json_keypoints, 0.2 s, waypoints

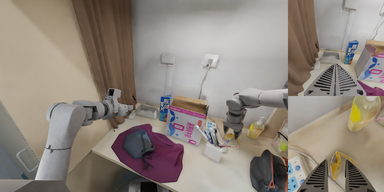R 356 -580 33, 19 -33 -93, -87 -50 0, 57. L 358 101 261, 79 -41 -45, -40 -91 12, 0. Base. Camera -241 24 647, 89 0 -46, 0 -100 0
{"right": {"points": [333.9, -540.9, 144.1, 389.6, -561.1, 32.9, 323.0, -599.4, 33.1]}, "left": {"points": [263.3, 149.8, 315.4, 354.3, 91.7, 262.2, 362.3, 109.9, 259.7]}, "base": [0.0, 0.0, 0.000]}

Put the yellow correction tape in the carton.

{"right": {"points": [337.1, -538.9, 137.5, 377.7, -567.7, 26.5, 342.7, -587.6, 26.1]}, "left": {"points": [263.2, 149.9, 315.4, 354.3, 91.7, 262.2, 362.2, 109.9, 259.7]}}
